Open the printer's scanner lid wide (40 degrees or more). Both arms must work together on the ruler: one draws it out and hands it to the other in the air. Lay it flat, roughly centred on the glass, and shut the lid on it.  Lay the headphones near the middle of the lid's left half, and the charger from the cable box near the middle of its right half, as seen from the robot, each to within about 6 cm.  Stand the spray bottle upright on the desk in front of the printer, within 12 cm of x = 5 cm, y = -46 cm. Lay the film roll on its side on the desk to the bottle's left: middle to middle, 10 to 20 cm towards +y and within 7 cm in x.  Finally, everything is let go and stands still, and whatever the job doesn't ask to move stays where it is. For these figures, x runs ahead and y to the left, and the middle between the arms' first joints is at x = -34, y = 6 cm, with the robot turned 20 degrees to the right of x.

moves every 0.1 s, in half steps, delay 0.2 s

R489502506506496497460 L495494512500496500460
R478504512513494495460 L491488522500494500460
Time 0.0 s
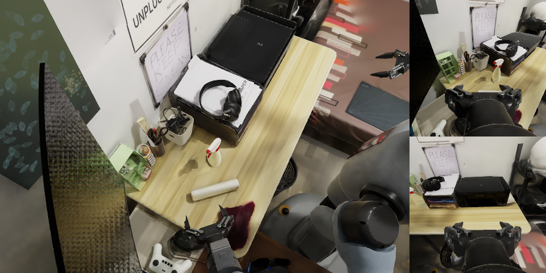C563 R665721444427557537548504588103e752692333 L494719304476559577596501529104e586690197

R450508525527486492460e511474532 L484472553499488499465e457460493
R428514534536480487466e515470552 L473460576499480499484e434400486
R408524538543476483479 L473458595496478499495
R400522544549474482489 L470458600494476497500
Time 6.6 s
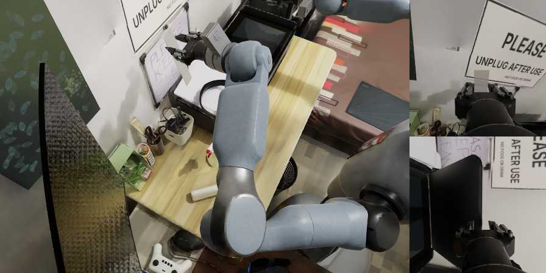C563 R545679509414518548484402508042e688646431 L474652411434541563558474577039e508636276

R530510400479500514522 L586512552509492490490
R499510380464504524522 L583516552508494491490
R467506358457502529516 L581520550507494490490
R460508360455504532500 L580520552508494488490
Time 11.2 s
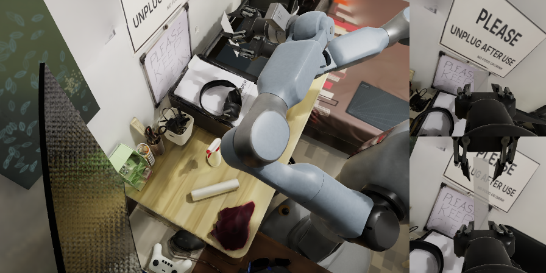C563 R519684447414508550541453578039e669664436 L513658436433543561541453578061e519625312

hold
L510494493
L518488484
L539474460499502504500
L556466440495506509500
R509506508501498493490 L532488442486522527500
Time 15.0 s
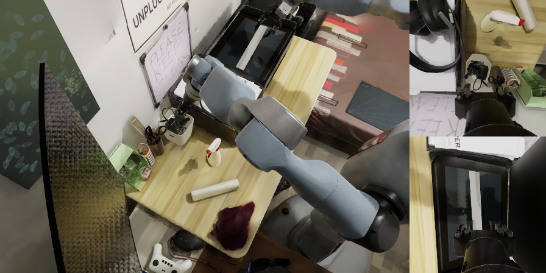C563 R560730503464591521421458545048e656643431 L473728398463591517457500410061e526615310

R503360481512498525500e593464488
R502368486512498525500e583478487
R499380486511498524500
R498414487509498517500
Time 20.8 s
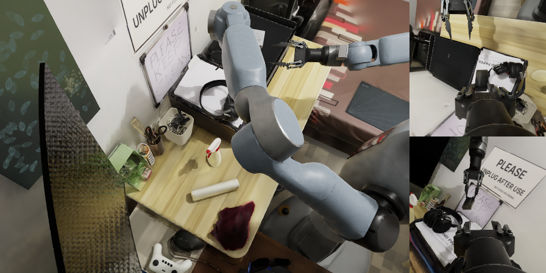C563 R557697438402510515507447584059e717660421 L525694431510590543484544412037e524617309

R495500493 L536494525507496490490
L517494511503498494490
L509498502
hold
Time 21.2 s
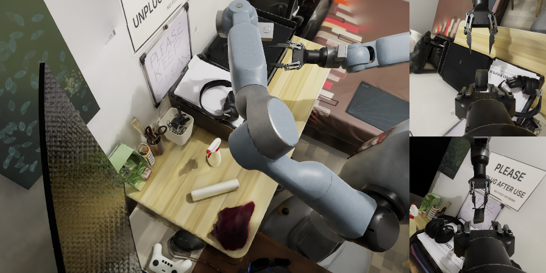C563 R555695437401508514508450586059e715659422 L534693438516586548492549413037e523619311

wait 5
R487506502501504501500
R472510504503508503500
R452518505504510504500
R441520511505514507500
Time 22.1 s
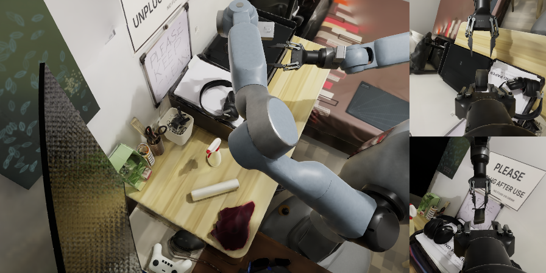C563 R554696437402507516510450586059e712659424 L534693438517586548492549413037e523620311

R444518511503508506500
R451512509
R462502517
R468500514
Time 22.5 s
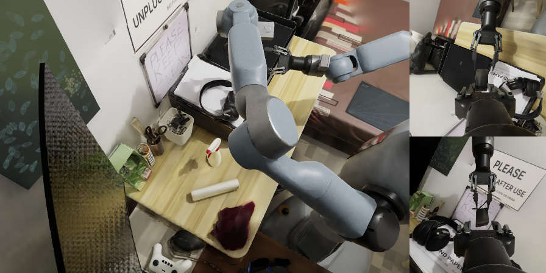C563 R543699438403503522517448584059e698659430 L534693438517586548492549413037e523620311

R482500511500504500460
R495498506500502500460
R500500503500500500468
R500500497500500500486
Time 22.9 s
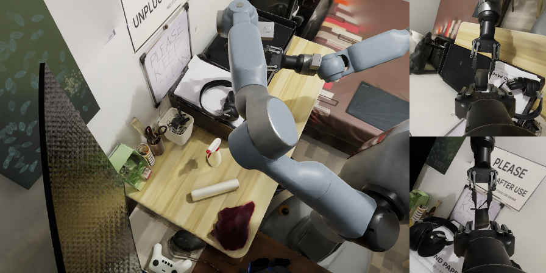C563 R537699440403503523518448584041e692659432 L534693437517587547491549413037e523620311

R500500497500500500486
R500500497500500500486
hold
hold
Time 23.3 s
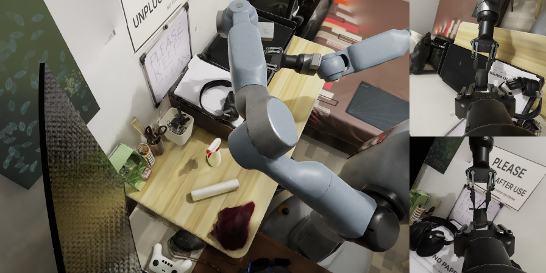C563 R537699440403503524519448583032e692659432 L534693437517587547491549413037e523620311

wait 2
L499500501501500501522
L499500501501500501522
L500500497500500500517
L500504494497500500505
R500500506 L498506496
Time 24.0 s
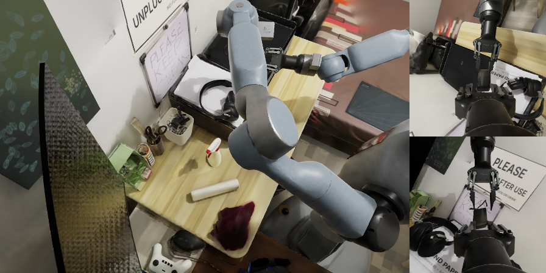C563 R537699439403503523518448584032e692659432 L534692438516586549492550414054e523619311

R500500506
R500500506
R502500504
hold
L498490493
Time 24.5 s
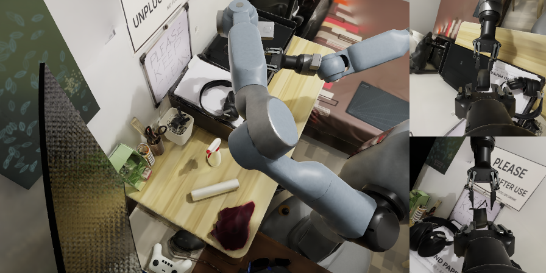C563 R537699439403503523518448584032e692659432 L534692438516586548492550414057e523619311

L497476486
L487448469
L484430455503500500500
R506504514497502497490 L469452431508492494500
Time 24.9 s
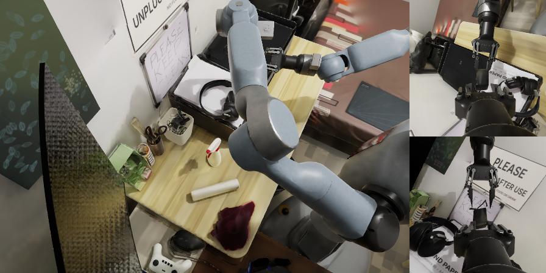C563 R537699440403503523518448584032e692659432 L532689434516587547492549413057e522619306

R511510526493506496490 L457484408511486488500
R522518559484514491490 L444520386511482485500
R530526582477518487490 L444534381514480485500
R540524607474522484490 L444540375515480484500e465580337
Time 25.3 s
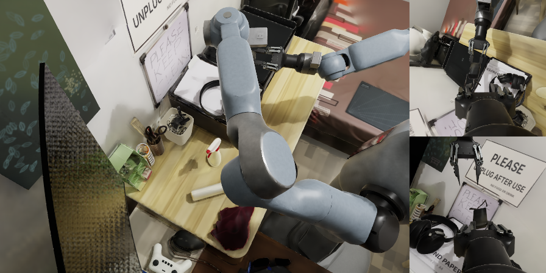C563 R539702444404507526520452585032e694659432 L524682420517583554501555416057e517620289

R544528614470526483490 L445540376515480484500e479598342
R546526618470528483490 L447536380513480482500
R544528617470526483490 L447534380513480480500
R546526621470526483490 L448544382510478468511
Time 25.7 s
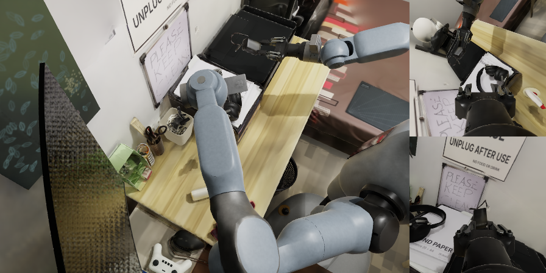C563 R548710464411527538529468590032e699658430 L510689396516574565520562424057e512636257

R546526624470526483490 L453552383507478457511
R545526623471526484490 L468556402501480446508
R545526623471526484490 L474556422496480436500
R545526623470528483490 L485560440492484432500
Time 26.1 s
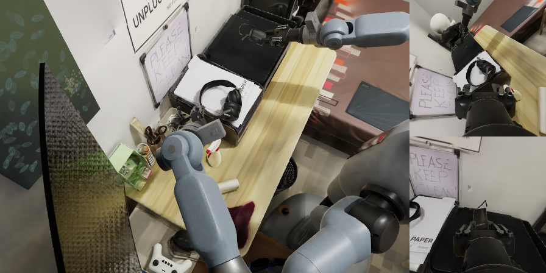C563 R558719487424548544543485589032e698656430 L500698372524565572547557433066e516656235

R545524626470528483490 L487562450489486433500
R534528605478520488490 L491572459489490438500
R528534588486516492490 L490584464489490444500
R518552560491510495490 L492600476491492462500
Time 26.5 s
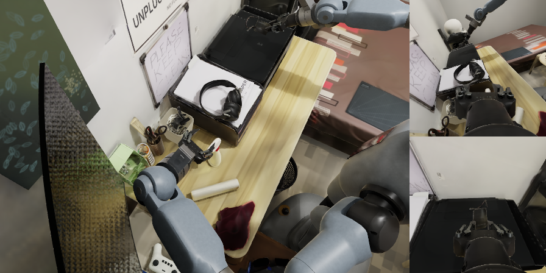C563 R566726509439566544556497583032e689655432 L499709360546552572573524436067e516662232

R508558545 L491604489493494478500
R505554527e469506504 L496576496495498487500
R503542514e476500502 L496554496495498493500
R500522508 L496522499
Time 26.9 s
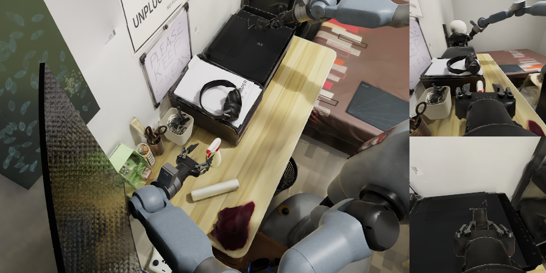C563 R569736520444570543561500579032e681658434 L499727357555543572579502439067e512660239

R497518503 L499510499
R499512499500500500524
R497504497500498500524
R496498499500498500519
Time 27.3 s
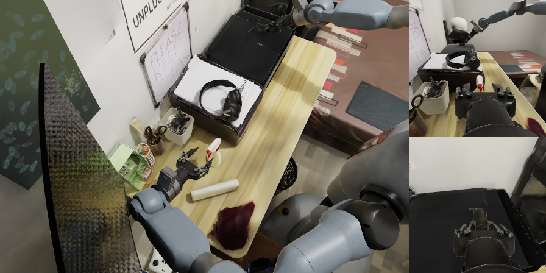C563 R570742522444571544561499579033e678658435 L498731356555542572579500439067e511659242

R497498500500500500506
hold
hold
R497500497
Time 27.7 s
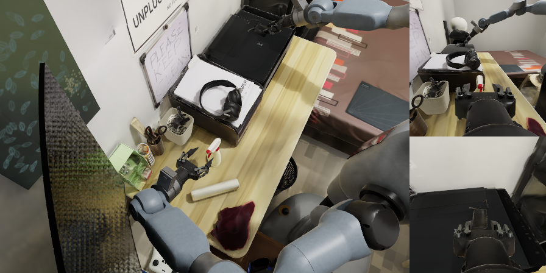C563 R570742522444571544561499579054e678658435 L498731356555542572579500439067e511659242

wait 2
R505490494
R512478490
R524458476
R531446466500498500500
R500448438499488499486e535456486
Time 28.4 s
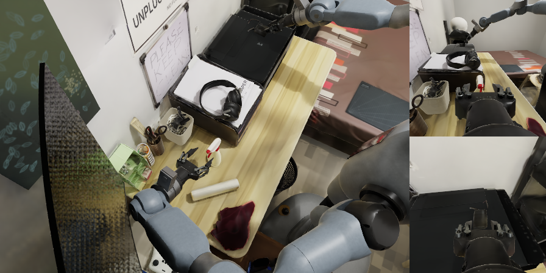C563 R572739520444571544561499579054e681656434 L498731356555542572579500439067e511659242

R471458419498480496486e511454488
R441470399497472494490
R432476397497468494500
R426480394498468493500
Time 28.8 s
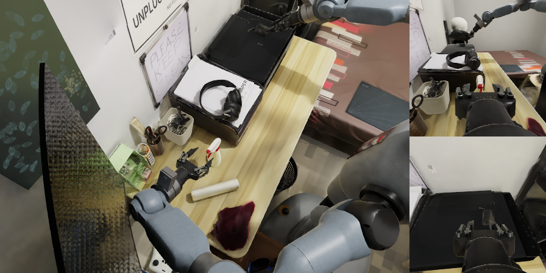C563 R570729508442572538554499584042e686649432 L498731356555542572579500439067e511659242

R428478398498470493500e459458495
R426478394497468494500e452452494
R429478400500468494500
R431480401500470494500
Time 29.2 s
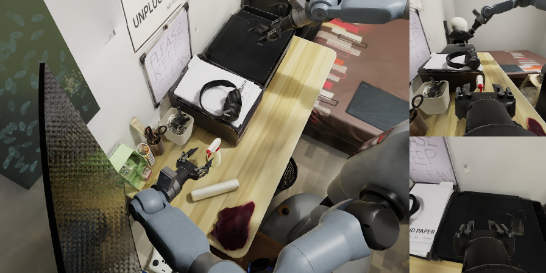C563 R553724484438576521531499595041e678642431 L498731356555542572579500439067e511659242

R431480398498470493500
R426478397497472494500e431454483
R425478401498474496500e424452476
R430490408501480496500
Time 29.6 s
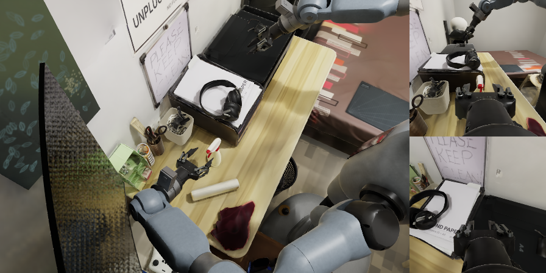C563 R541721465438578508512500599041e669636430 L498731356555542572579500439067e511659242

R430500408500486497500
R434510409499492499500
R440516415e438480476
R462516441e449474475
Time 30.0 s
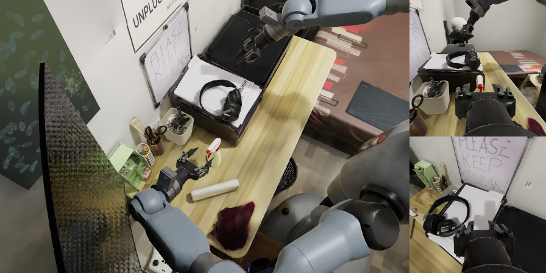C563 R526719446439580500500500600041e655630426 L498731356555542572579500439067e511659242

R477510466
R491504492
R497504494
hold
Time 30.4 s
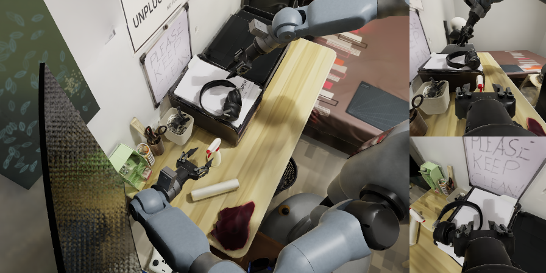C563 R519721435440580499499500600041e647627422 L498731356555542572579500439067e511659242

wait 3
R490510502501494499500 L507508510
R479520505501488496500 L515518516500496500500
R464534513501482493500 L530530530500496500500
R455544519501480493500e420532483 L540540537500496500500
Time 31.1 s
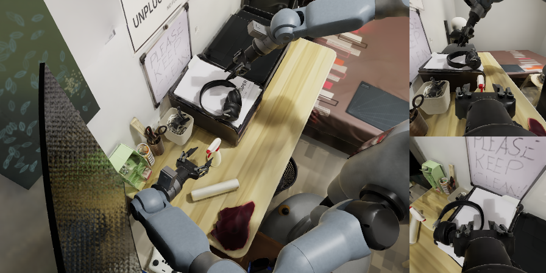C563 R517723435441580497495500600041e644628422 L498732358554542573580500440067e510659243

R460546517501488496500e431534486 L543536539
R465542514 L538528535
R473534508 L531520531
R479530502 L525516526
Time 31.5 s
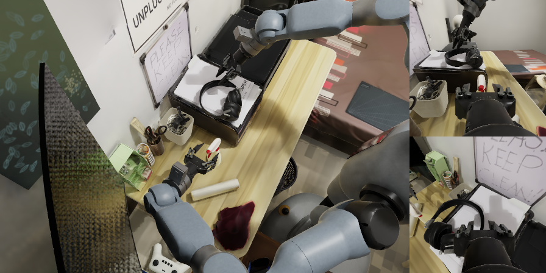C563 R510731436444583491484500599041e632634420 L504739365552542574582501443067e509659246

R489516503501498499460 L515508514500500500460
R496506504501498499460 L506500505500500500460
R499498504500500500470 L501498501500500500460
R502500504500500500488 L501498501500500500475
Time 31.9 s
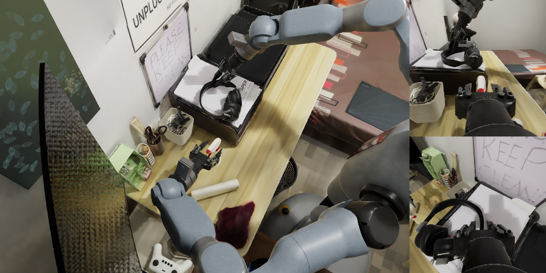C563 R506736436445583490483500599013e627638419 L508742369552543574582500443039e508659250

R500498503500500500488 L501496501500500500486
R500498503500500500488 L501496501501500499488
L501496501501500499488
L501498501500500500488
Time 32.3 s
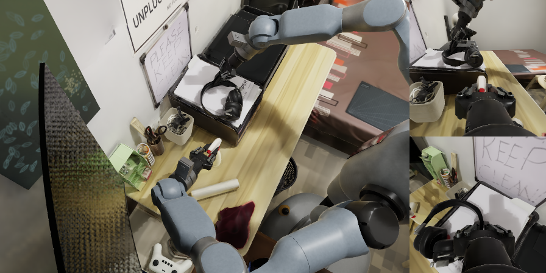C563 R506737436445583490483500598013e627638419 L508742369552543574582500443026e508659250

R499486501 L499486501
R499474501 L500476500
R499450501 L501458501
R497436500 L503444503
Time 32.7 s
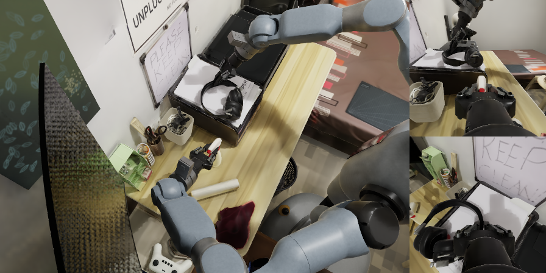C563 R507736436446583490483500599012e627637419 L508741369552543574582500443026e508659249

R496442499 L502448504
R496458496 L503462503
R499478499 L503484500
R496486499 L501494501
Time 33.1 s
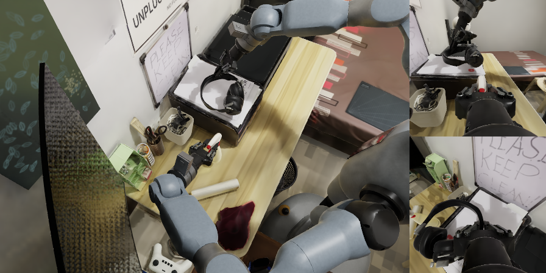C563 R507726436446583491483500599012e629633418 L508732369552543574582500443026e510658245

R497494500
R499494499
R497496497
R497496497
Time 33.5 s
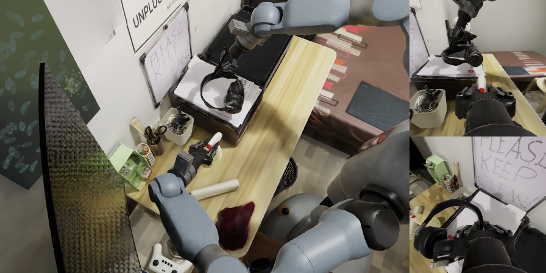C563 R506724436445583491483500599012e629632417 L508731370552543574582500443026e510658243

R499496499
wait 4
R508500512500504500490 L513498495
R515500528500506500490 L527496492500498500490
R531500561501512501490 L560492482500496500490
R545502584500516500490 L587488474501494499490
R554502601500520500490 L611484471503496497490
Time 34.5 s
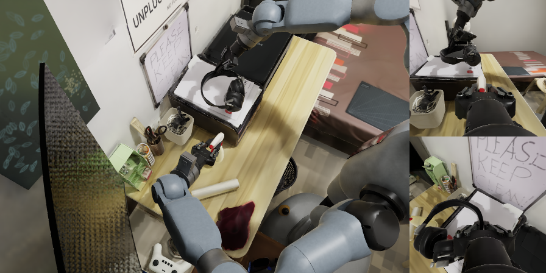C563 R509723441444583493487500599012e632632419 L512730368550543575583501445026e514662237

R552502603501520499490 L619482474501496499490
R554504604501520499490 L624480495503496500490
R554504604500520500490 L627478513503496500490
R557504604500520500490 L619486545
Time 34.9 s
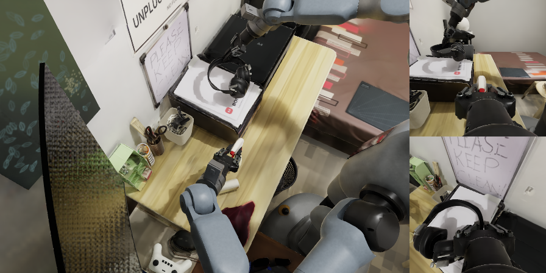C563 R519723461444583500500500600012e638633422 L533729363546543578586500450026e523671224

R557504604501520499490e512506508 L609494571503498500490
R554502604501520499490e506508505 L596504588
R554500607501520499490 L586510593
R554502604500520500490 L574512600
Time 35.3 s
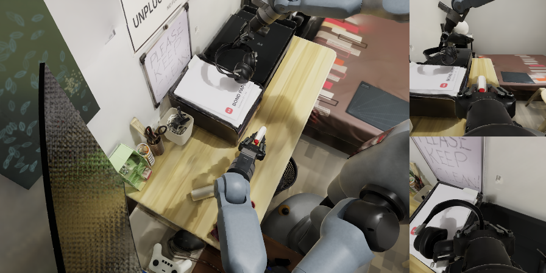C563 R529723479445583507512500599012e642635424 L551726375543541580588501452026e520668229

R554506604500520500490 L569514602497500500490
R544524582501514499490 L567512605e460480659
R535542562503508500490 L567510605e474500650
R521550536 L564508608500498500490
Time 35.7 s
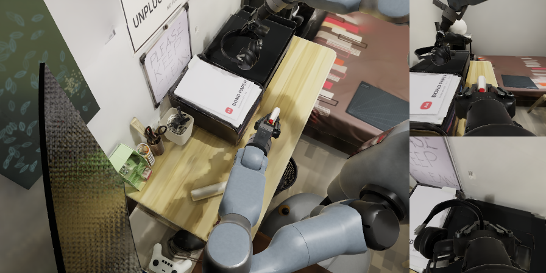C563 R538724498446583513525500597012e642639426 L566728396543542580588500452026e506651262

R517546523e483524501 L563506609
R506534511e481512497 L560506609
R506528505 L557506612
R503518503501500499530 L556504614501496501490
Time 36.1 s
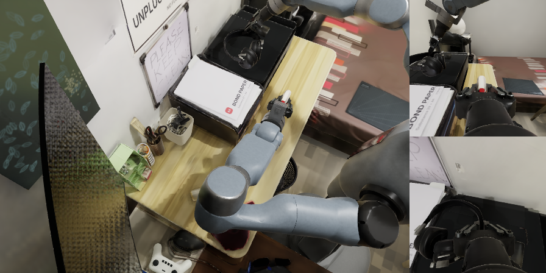C563 R542731504445582515527500596012e641645428 L580729417543542580588499453026e504651292

R503510503501500499530 L556504614e533536612
R503506503501500499524 L557506612e540542605
R503506503501500499507 L551506615
R510496498 L548506610501496501490
